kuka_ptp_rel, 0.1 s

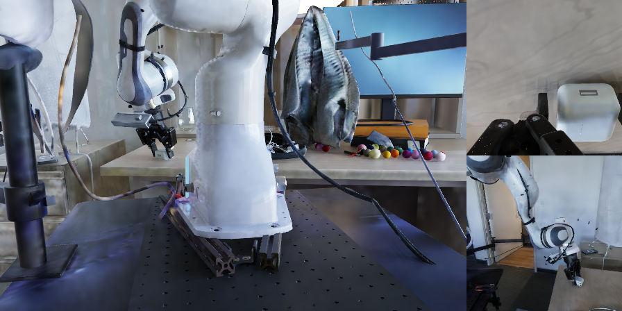R joints 25 41 -12 -112 -31 161 84, 635 126 15, 25 -22 -94, 65 76 -1, 60. Camera -657 99 260, 97 -15 -20, -16 -99 -2

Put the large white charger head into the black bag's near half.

PTP_REL {A1 -0.09, A2 0.00, A3 0.01, A4 -0.01, A5 -0.05, A6 0.04, A7 -0.01}
GRIP(59.3)
